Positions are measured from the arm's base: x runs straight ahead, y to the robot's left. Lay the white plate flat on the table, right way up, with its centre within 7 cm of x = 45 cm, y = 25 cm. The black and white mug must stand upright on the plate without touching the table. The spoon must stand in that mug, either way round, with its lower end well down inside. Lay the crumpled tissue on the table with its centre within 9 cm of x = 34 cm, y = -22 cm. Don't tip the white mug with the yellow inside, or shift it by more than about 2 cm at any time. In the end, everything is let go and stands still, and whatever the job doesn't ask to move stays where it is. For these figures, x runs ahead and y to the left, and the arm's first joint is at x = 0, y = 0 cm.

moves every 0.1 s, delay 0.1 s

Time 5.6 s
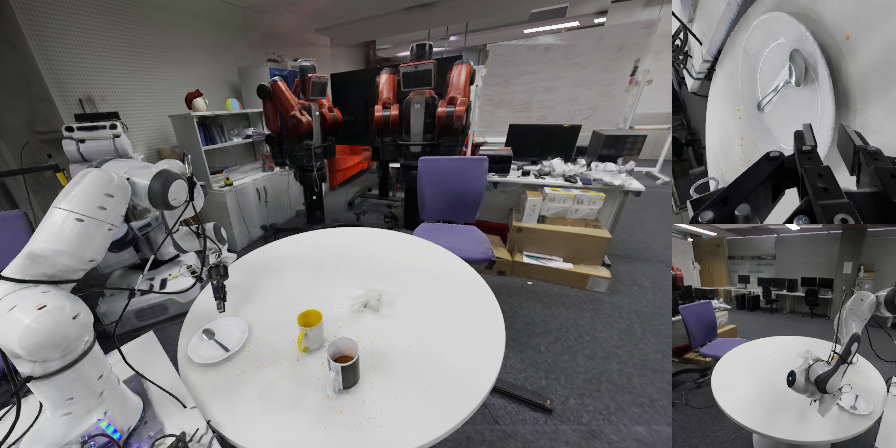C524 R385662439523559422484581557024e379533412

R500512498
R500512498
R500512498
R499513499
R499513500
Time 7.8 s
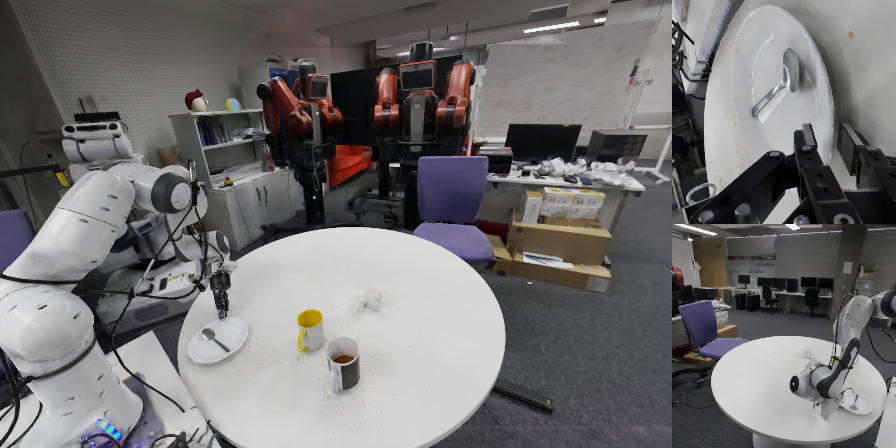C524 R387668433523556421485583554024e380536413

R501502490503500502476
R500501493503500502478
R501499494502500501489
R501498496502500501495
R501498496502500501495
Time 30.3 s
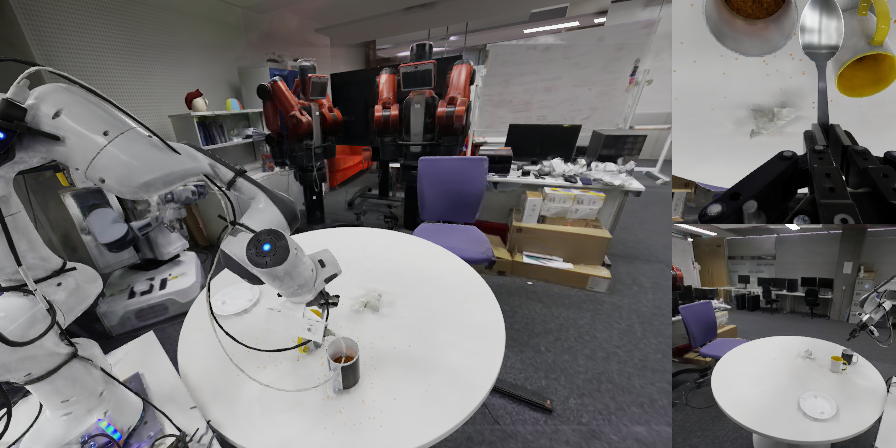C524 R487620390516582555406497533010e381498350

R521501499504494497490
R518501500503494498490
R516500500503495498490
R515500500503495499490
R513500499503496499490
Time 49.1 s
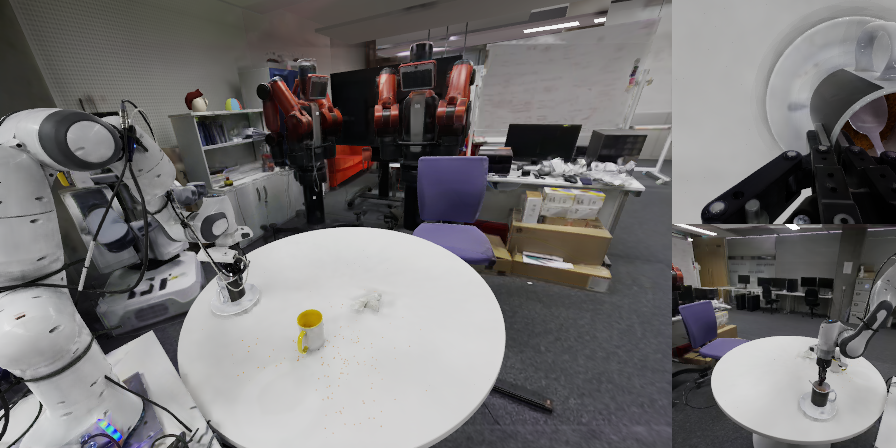C524 R398648462501600500402500522006e374503379

R501514502
R501509502
R500506501
R500503501501501500527
R500501501501501500527
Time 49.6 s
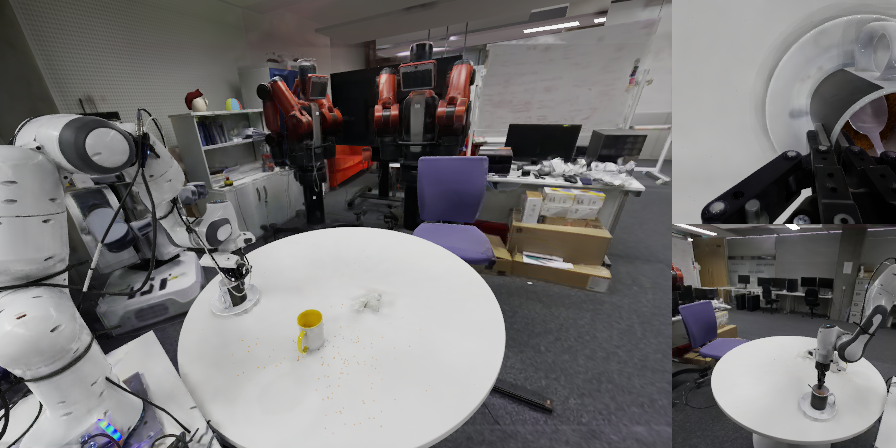C524 R398653462500600500402500522007e377505382

R500500500500501500525
R499501498500501500516
R498502496499501500506
R498502495
R498502495
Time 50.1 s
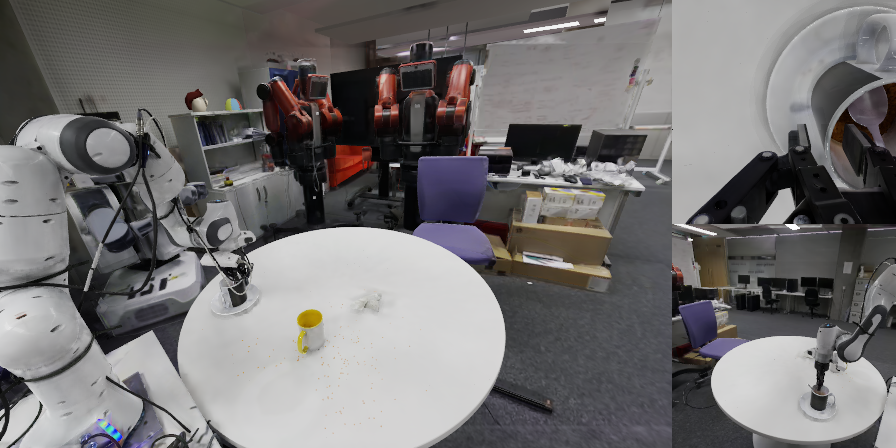C524 R399652463501600501403500522032e377506383

R498502495
R498501496
R499501497
hold
hold
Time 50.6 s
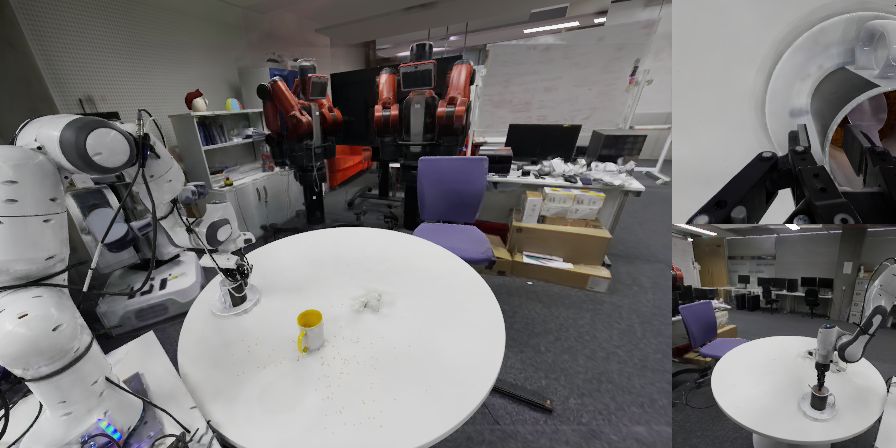C524 R398653462500600500403500523032e376505382

R500488500
R500478500
R500463500
R499451499
R498447498
R498448497
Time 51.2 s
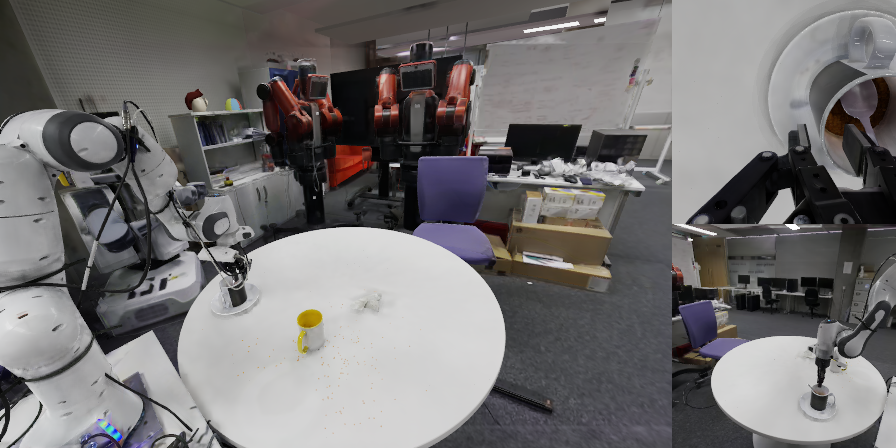C524 R398643463501600500403501525032e373502378

R499464497
R500479496
R500492496
R500499496
R499500497
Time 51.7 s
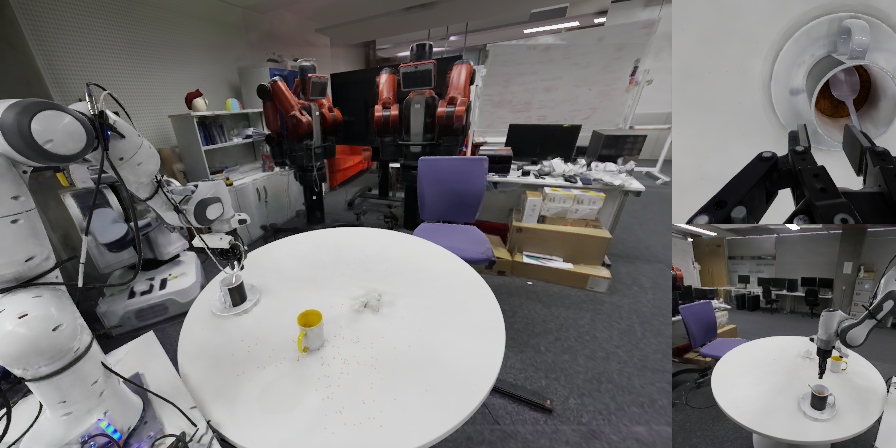C524 R398634463502600501403502525032e368499372

R500500497
hold
hold
hold
hold
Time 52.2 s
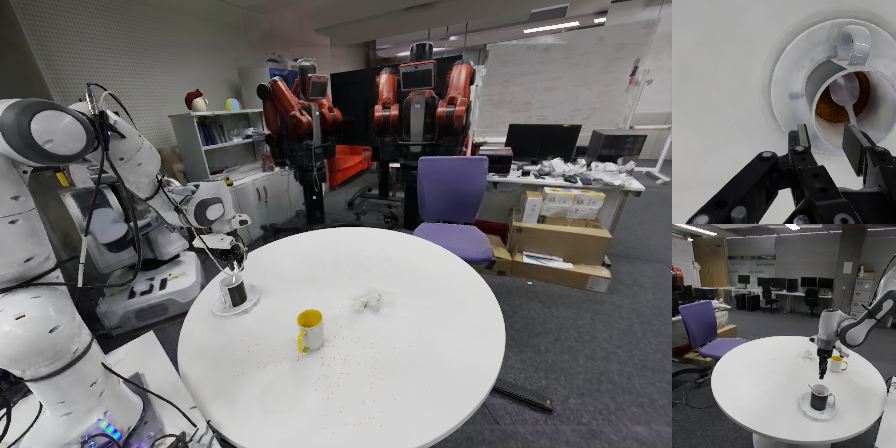C524 R398634462500600500403500523032e368499372

hold
hold
hold
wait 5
R513501498500501500540
R526504496500502500540
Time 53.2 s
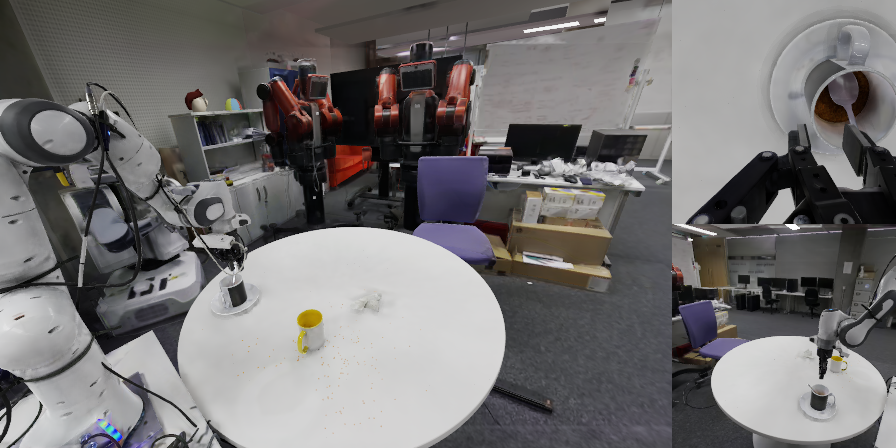C524 R398634462500600500403500523035e369499372

R540507493500503500540
R548510492500503500538
R548513493500503500528
R547515495500502500519
R547517496500502500509
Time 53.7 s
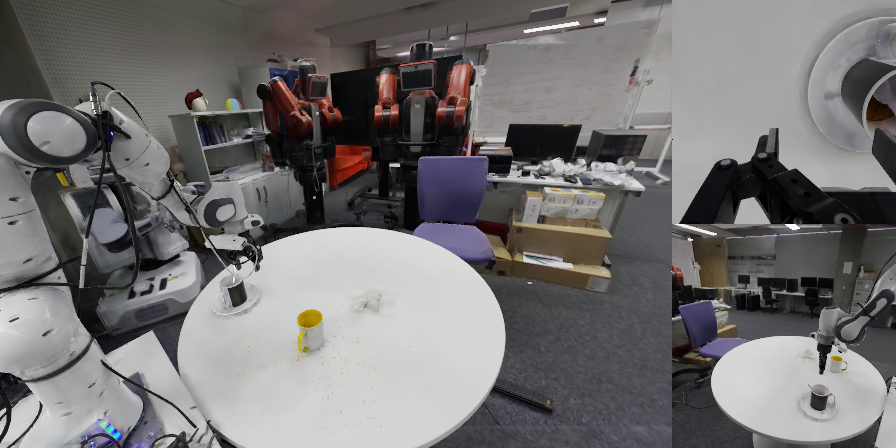C524 R414634458501600500404501528082e372500372

R549517497
R537515500
R539516500500501500500
R541516499
R546517497500502499500
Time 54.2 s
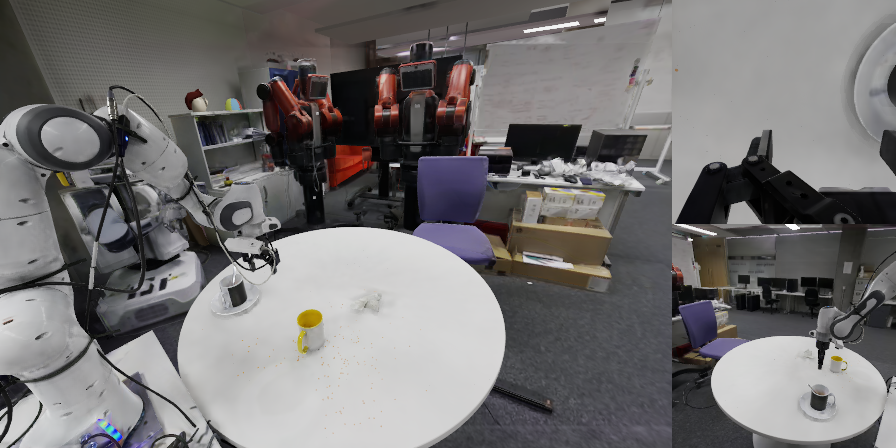C524 R428637455500600501405500531082e378502374

R538516498
R540516497
R542517497499501499500
R547517496
R539516497
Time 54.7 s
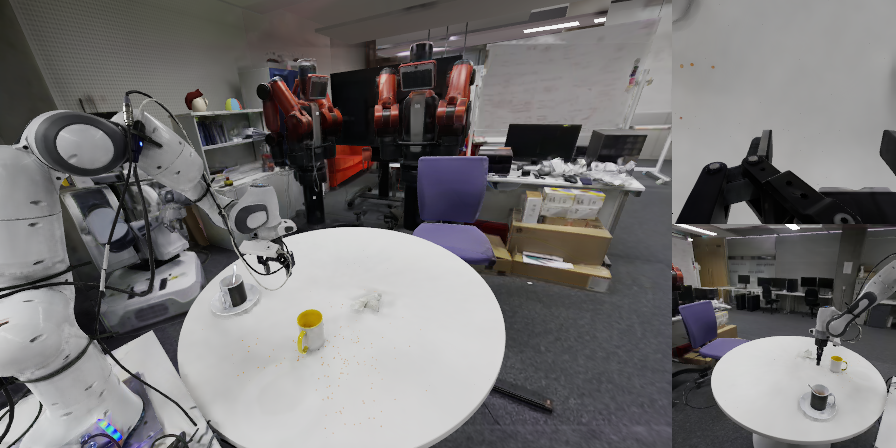C524 R442639453500600501406500534082e385505375

R540517496498501500500
R542518495
R547519494498501500500
R539517495
R540518495499501499500
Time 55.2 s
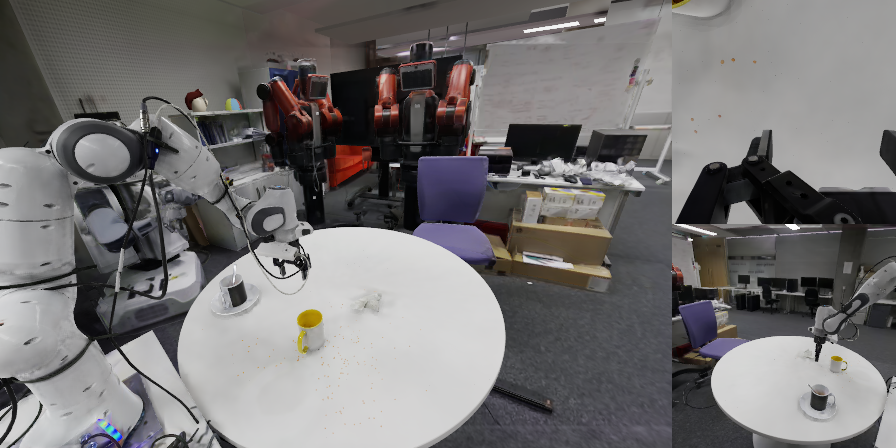C524 R457641450500600501407499537082e391509377

R542519495499501499500
R547519494499502499500
R538518496
R540519495
R542520495498501500500
